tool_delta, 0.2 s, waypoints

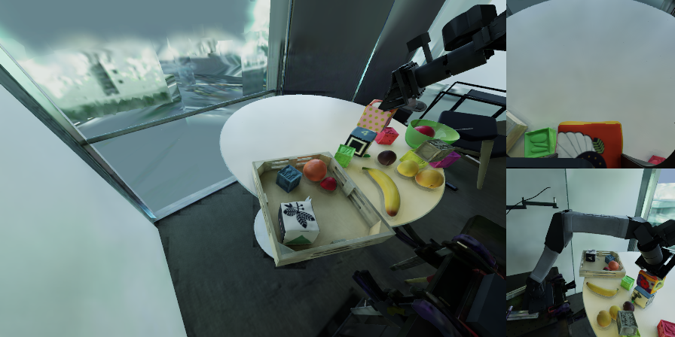R 432 237 507, -49 70 52, 73 1 68, 64. Camera 423, 0 72 69, 100 0 0

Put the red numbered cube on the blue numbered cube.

R495498509502502497489
